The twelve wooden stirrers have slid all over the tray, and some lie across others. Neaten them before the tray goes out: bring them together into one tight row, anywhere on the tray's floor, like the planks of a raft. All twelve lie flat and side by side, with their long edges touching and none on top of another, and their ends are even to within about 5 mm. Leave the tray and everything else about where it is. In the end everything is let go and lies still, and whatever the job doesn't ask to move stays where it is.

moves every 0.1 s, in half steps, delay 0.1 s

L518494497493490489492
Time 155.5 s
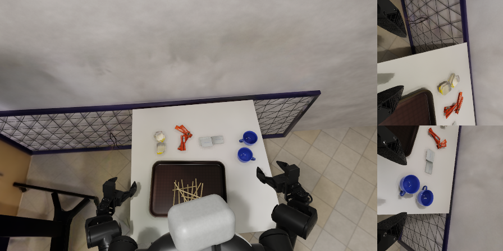C564 R586768335477559578596499529092e577760217 L415806324517560578598500478093e435755197

L536488494487480478492
L548476501488478474485e520514521
L551478501486478473488e516516528
L549478497483478478483
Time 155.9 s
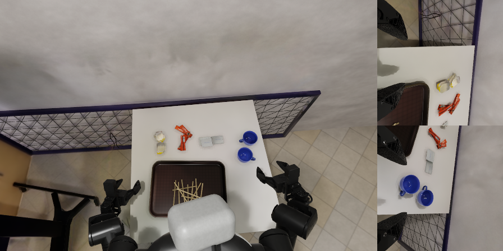C564 R586768335477559578596499529092e577760217 L422805322516566574598483493082e439757200

L552476499485476479488
L559472503485476479483
L555476498481476481487
L554476493477474484481
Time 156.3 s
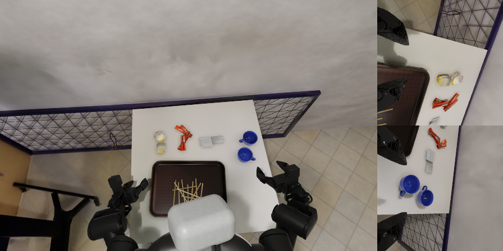C564 R586768335477559578596499529092e577760217 L433802321516572567594469512064e444761208

L564480488471472482486e497512547
L580478481465470484478e494510541
L592474476460470485483e498508538
L588478472462476486489e491506530
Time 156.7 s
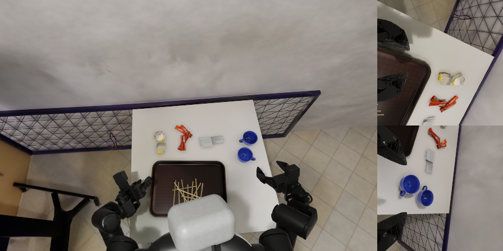C564 R586768335477559578596499529092e577760217 L441799322511578562590465527042e443763214

L597484463455480489483e466504529
L603488462453484492486
L595494467461494495490e272444555
L589502458457498504491e218388639
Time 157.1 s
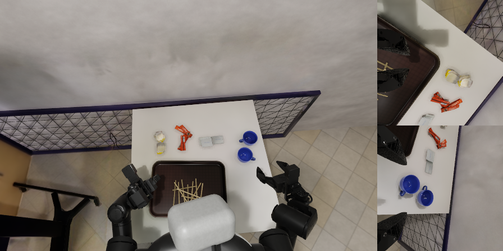C564 R586768335477559578596499529092e577760217 L455794321510587548582465546025e432761220

L590508452453500509494e245338726
L559516449457498513495e313342718
L533528443450494521500e380330734
L523528446447490526500e445322743
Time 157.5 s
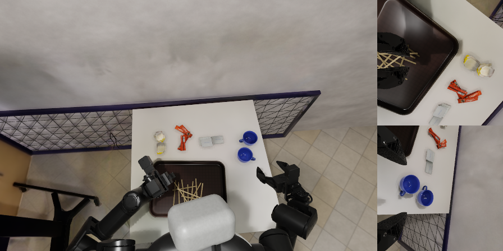C564 R586768335477559578596499529092e577760217 L475789319515593533582470549018e402747245

L505522465458488526500e482358691
L507516476463486526500e522376671
L527506486468486522500e554402646
L543496498480494514500
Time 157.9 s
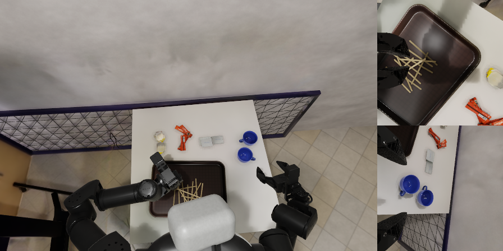C564 R586768335477559578596499529092e577760217 L482792312504600506580493560017e399727276

L549516500492484505500
L548540494497466501500e564516534
L542560486497464501500e558524524
L527568491499466502500
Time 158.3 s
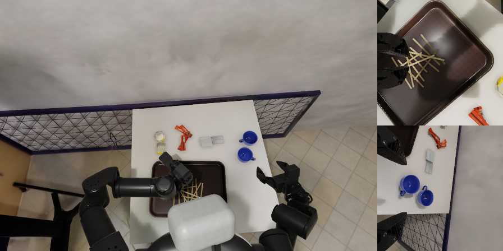C564 R586768335477559578596499529092e577760217 L491797312501600501568499573017e411724288

L513546494499480502500
L510544492497482501500
L509548501500476500500e527512505
L509550494500476500500e528510508
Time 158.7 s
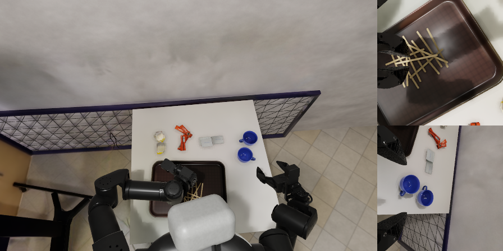C564 R586768335477559578596499529092e577760217 L494807311501600500554499584017e418730289

L504526498502488501500
L503522499500490500500
L501526498500488500500
L502526497499488502500e513504501
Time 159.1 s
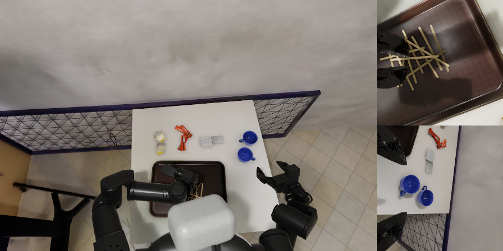C564 R586768335477559578596499529092e577760217 L495813311500600501544499590017e422731289

L503520499500490500500e513500506
L501514503500494500500
L500516500500494500500
L502516501500492500500
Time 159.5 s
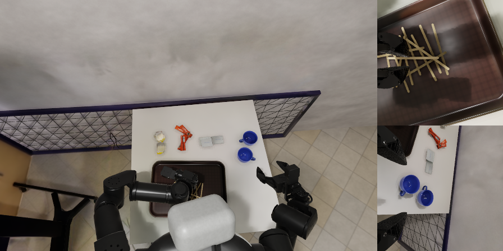C564 R586768335477559578596499529092e577760217 L495817311500600500538499592017e424733289

L503514499500492500500
L502512501500494500500
L502506501
hold
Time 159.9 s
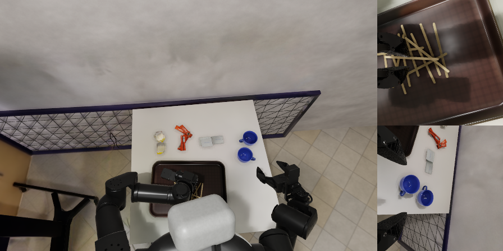C564 R586768335477559578596499529092e577760217 L495820311500600500534500594017e425735288

hold
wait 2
L501506494
L502510489
L502518485
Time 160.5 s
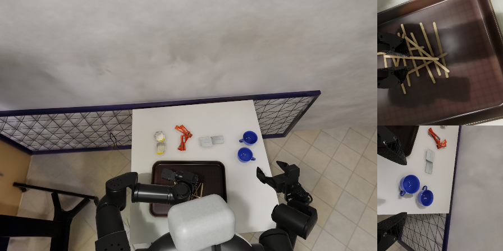C564 R586768335477559578596499529092e577760217 L496821311500600500534500594017e425735288

L502520489
L501520491
L500518493
L500514493
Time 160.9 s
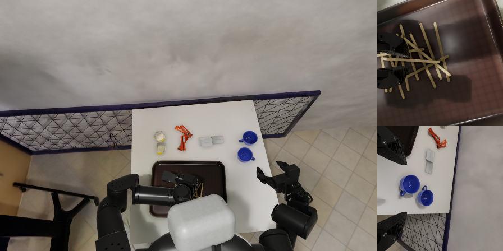C564 R586768335477559578596499529092e577760217 L496824309500600500533500594017e426737286

L500514496
L501514498
L501512498
L500508500
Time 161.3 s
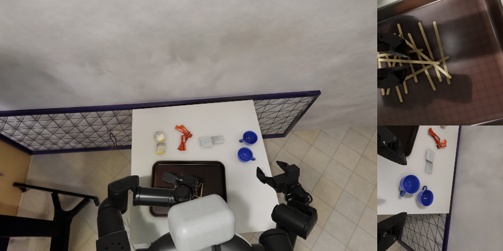C564 R586768335477559578596499529092e577760217 L496827308500600500533500594017e426738285

L500504500
hold
hold
hold
L500500500500502500483
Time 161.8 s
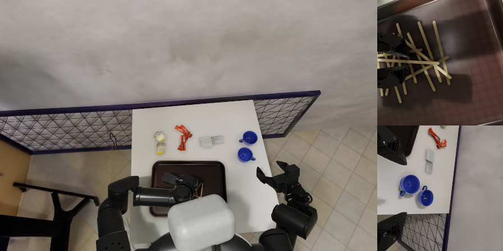C564 R586768335477559578596499529092e577760217 L496827308500600500534500594017e426739285

L500500500500502500483
L500500500500500500489
hold
L497490501
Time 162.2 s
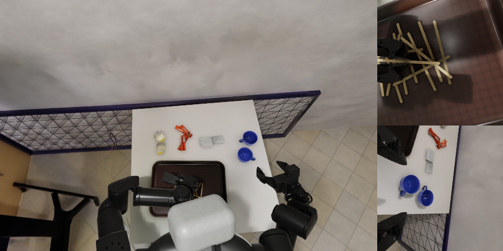C564 R586768335477559578596499529092e577760217 L496827308500600500534500594005e426739285

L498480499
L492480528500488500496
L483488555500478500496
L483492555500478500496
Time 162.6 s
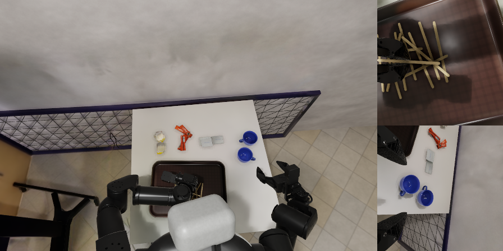C564 R586768335477559578596499529092e577760217 L495825311500600500529500596005e426738286

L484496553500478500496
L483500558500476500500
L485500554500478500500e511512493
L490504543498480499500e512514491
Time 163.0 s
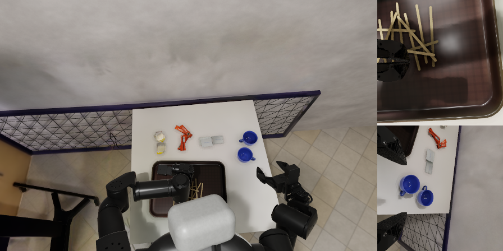C564 R586768335477559578596499529092e577760217 L491824324499600501514499599000e427737286

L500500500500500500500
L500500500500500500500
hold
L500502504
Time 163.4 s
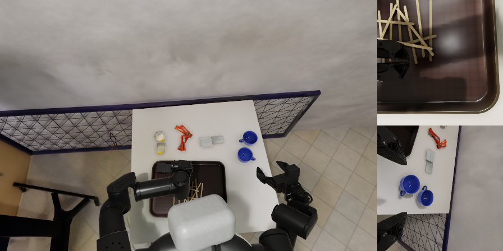C564 R586768335477559578596499529092e577760217 L489824326499600501509499600000e428739286

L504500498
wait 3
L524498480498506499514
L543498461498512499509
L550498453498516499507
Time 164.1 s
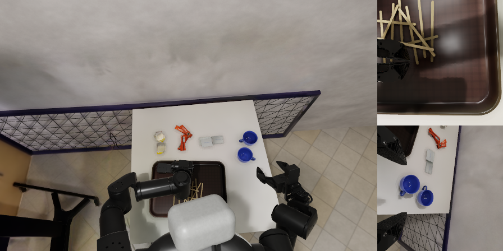C564 R586768335477559578596499529092e577760217 L492824324500600500511500599004e429739286

L529500471500510500500
L522498476500508500505
L522498476500508500505
L525498475500508500500
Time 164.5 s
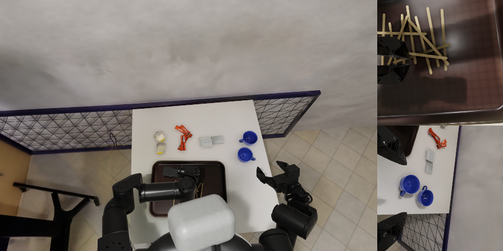C564 R586768335477559578596499529092e577760217 L498824318500600500518500598010e432740286

L519500481500506500500
L514500485500506500500
L512500488
L512500488500504500500
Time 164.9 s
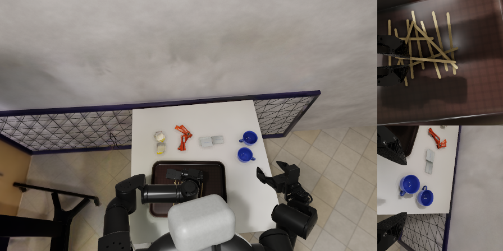C564 R586768335477559578596499529092e577760217 L502824315500600500521500598012e434740286

L512498488
L510500487500504500500
L510500487
L505500491
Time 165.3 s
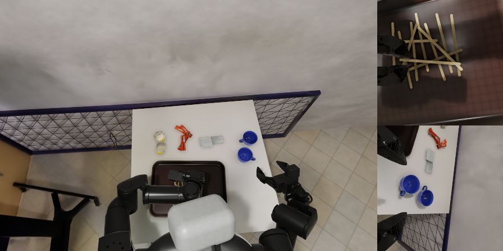C564 R586768335477559578596499529092e577760217 L504824313501600500523499597012e436741286

L502500497
hold
hold
L497508498499502502500
L495512497
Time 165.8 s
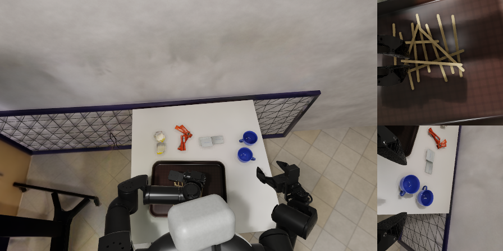C564 R586768335477559578596499529092e577760217 L505824312501600500524499597012e436741286

L495514497499504502500
L496514500
L495516501
L496514500
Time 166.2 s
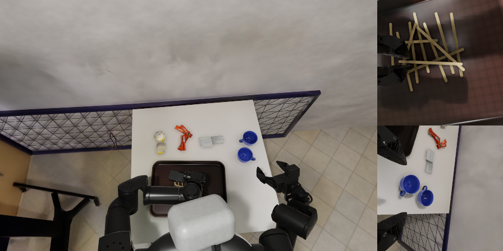C564 R586768335477559578596499529092e577760217 L504826312500600500526500597012e436741285

L498510499
L500506500
L500506500
L498506499
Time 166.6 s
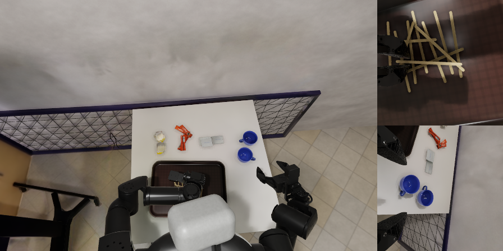C564 R586768335477559578596499529092e577760217 L504828312500600500526500597012e436742285

L498506499
L498506499
L497506498
L498506496
L498506496
L497506498
L497506498
L498506496
L498506496
L497506498
L497506498
L498506496
L498504496500500500488
L497500498500500500488
L496500495497500501493
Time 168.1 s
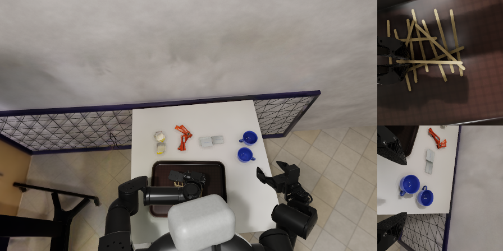C564 R586768335477559578596499529092e577760217 L504828313500600501526499597006e436742285

L496500495
L498488499
L498476499
L493478531500490500496
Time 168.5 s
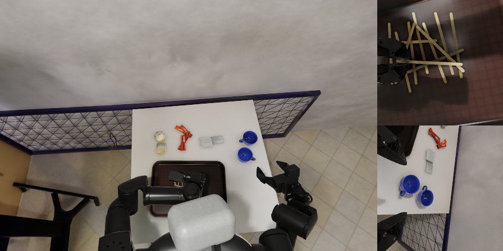C564 R586768335477559578596499529092e577760217 L504826312500600499525501597004e436741285

L484490561500478500496
L482492576503472499496
L484500572503474499496
L485506563500478500496
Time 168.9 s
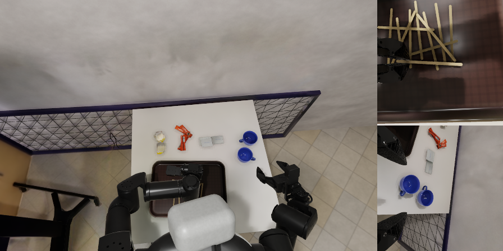C564 R586768335477559578596499529092e577760217 L501824323500600500512500599005e437740287

L487510553500482500496
L493506542500484500496
L495504527498490499496
L499508513
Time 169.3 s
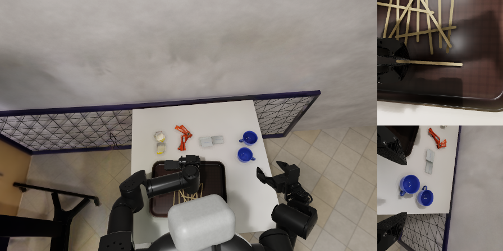C564 R586768335477559578596499529092e577760217 L499826333500600500500500600005e440740288

L499512506
L501510498
L501506498
L500504500500500500514
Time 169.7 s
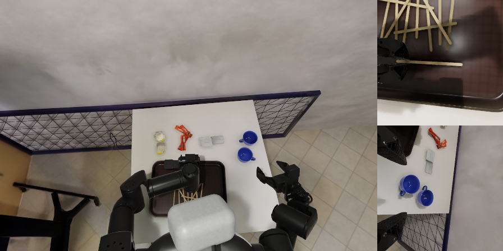C564 R586768335477559578596499529092e577760217 L499827334500600500499500600005e441740287

L500504500500500500505
L502484501
L502466501
L501472503
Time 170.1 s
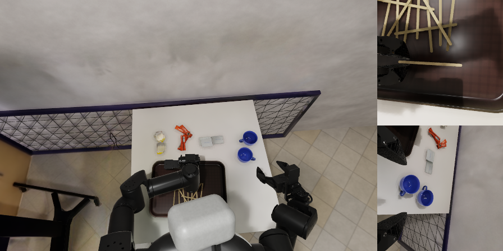C564 R586768335477559578596499529092e577760217 L499826333500600499498501600009e441740288

L498490503
L496500500
hold
hold
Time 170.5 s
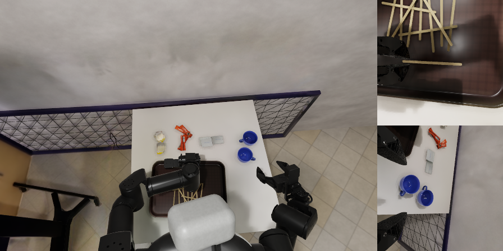C564 R586768335477559578596499529092e577760217 L499823334501600500498500600009e440739289

hold
hold
L492500486500516500500
L484500472500532500500
L477502465500538500500
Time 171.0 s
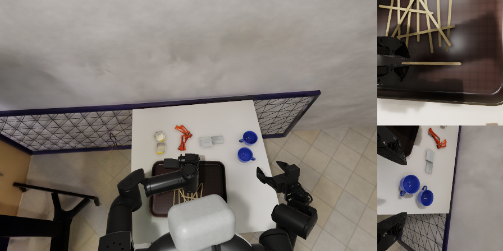C564 R586768335477559578596499529092e577760217 L498823332501600500506500600009e437738289

L479500466502538501500
L480500464502538501500
L481502462500538500500
L477502465499538502506
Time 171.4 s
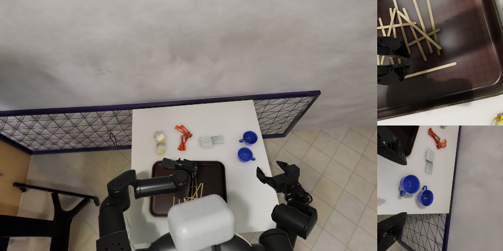C564 R586768335477559578596499529092e577760217 L495823325501600500533499594009e427736288

L479500466499538502506
L479500466500538500507
L477502465500538500500
L479502469500534500500
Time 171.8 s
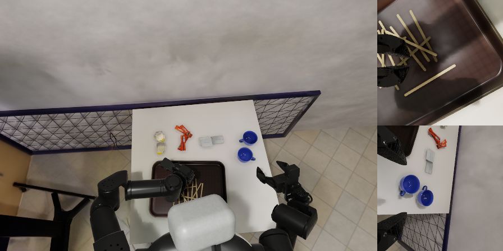C564 R586768335477559578596499529092e577760217 L490823317500600500558500581014e418732287

L485502474500528500500
L488500481500522500500e482478506
L495500490500512500500e490480508
L494500491502512501500
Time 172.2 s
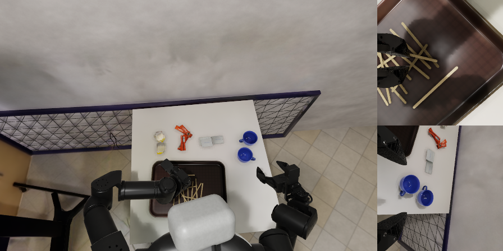C564 R586768335477559578596499529092e577760217 L487824312500600499572500569016e413729287

L496502488501514498500
L494502487500514500500
L493500489500514500500
L494500487500514500500
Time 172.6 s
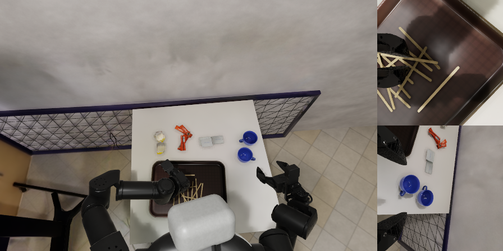C564 R586768335477559578596499529092e577760217 L486824310500600500578500562016e412727287

L494500491500510500500
L499500495
hold
hold
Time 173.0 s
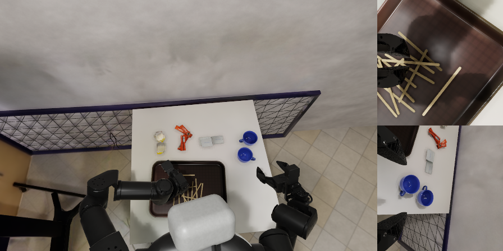C564 R586768335477559578596499529092e577760217 L485824308500600500582501558016e410726287

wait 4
L502506501501502498500
L502512501501504498500
L498512499
L498512499
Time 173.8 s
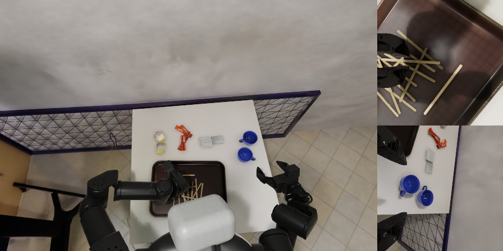C564 R586768335477559578596499529092e577760217 L486825308501600500583499556016e410726287

L502514501
L500512500
L501508498
L501504498
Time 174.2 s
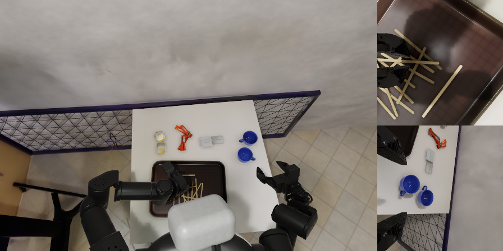C564 R586768335477559578596499529092e577760217 L486827308501600500583499556016e411727286

hold
hold
hold
L500502500500502500484
L500502500500502500484
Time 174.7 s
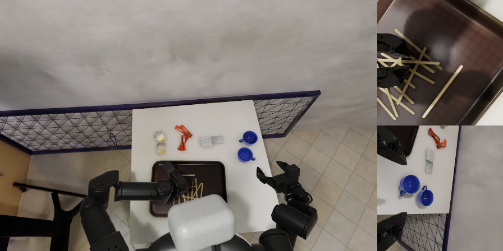C564 R586768335477559578596499529092e577760217 L486827308501600500583499556013e411727286

L499500502499500502490
hold
L499488502
L500478500
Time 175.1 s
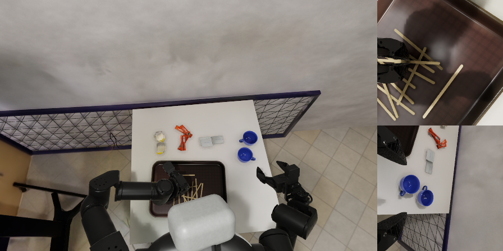C564 R586768335477559578596499529092e577760217 L486827308500600500583500556004e411726287

L491478499500514500496
L478486498501530498496
L468494499500534500496
L467498496499534502496
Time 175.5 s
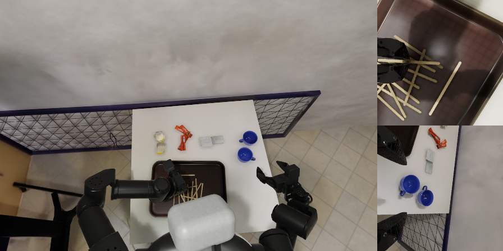C564 R586768335477559578596499529092e577760217 L483824308501600500590499544005e408723287

L468500499502534501496
L465502500502534501496
L466504498501534503496
L467506501501534503496
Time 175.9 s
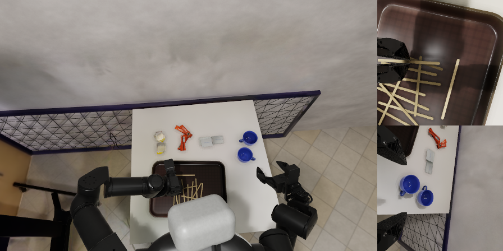C564 R586768335477559578596499529092e577760217 L478824306501600500598499519005e404718287

L468508499500534500496e489490495
L465510500500534500496e489492495
L480512502500518500496
L491512504
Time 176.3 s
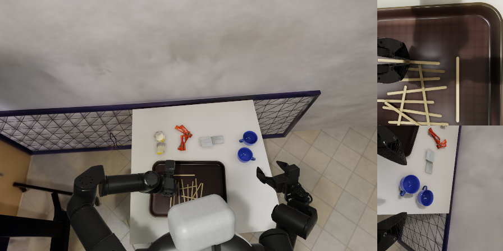C564 R586768335477559578596499529092e577760217 L472826306501600500600499496005e402715287

L498510499
L499508497
L501504498499500502514
L500504500499500502505
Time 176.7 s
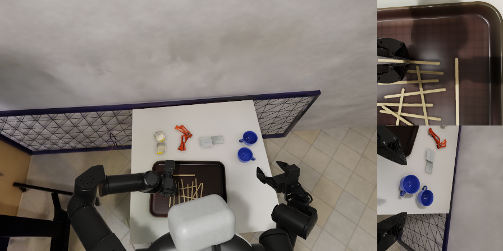C564 R586768335477559578596499529092e577760217 L471827306501600500600499495005e402715287

L498484499
L498466499
L502472501
L502488501
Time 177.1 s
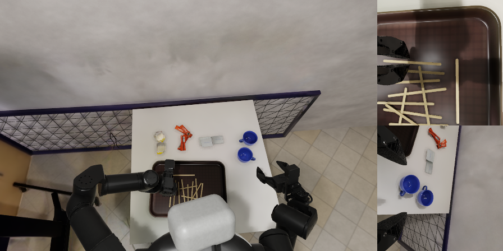C564 R586768335477559578596499529092e577760217 L471824306500600500600500495009e402714287

hold
hold
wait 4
L507500504500516500500
L516500508500532500500
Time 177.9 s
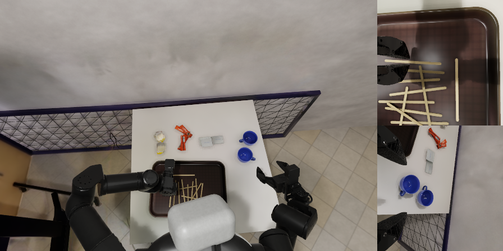C564 R586768335477559578596499529092e577760217 L471823306500600499600500493009e402714287

L520502513503536499500
L519502511502536501500
L517502510500536500500
L519502514500536500500
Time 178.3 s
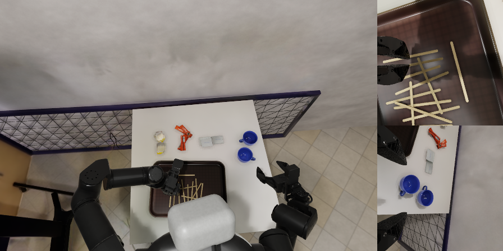C564 R586768335477559578596499529092e577760217 L475823307501600500595499467009e408712292

L518502513502536501500
L519502511502536501500e535502519
L518502509500536500505e535502516
L524502510500536500505
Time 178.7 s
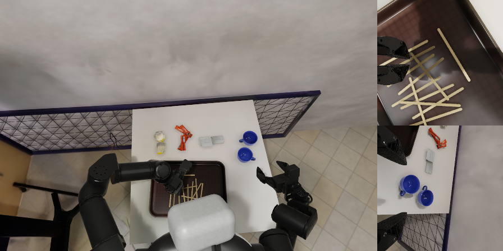C564 R586768335477559578596499529092e577760217 L478823309500600500582500443009e415710297

L523500512500536500505
L520502513500536500500
L517502510502536501500
L518502509502536501500
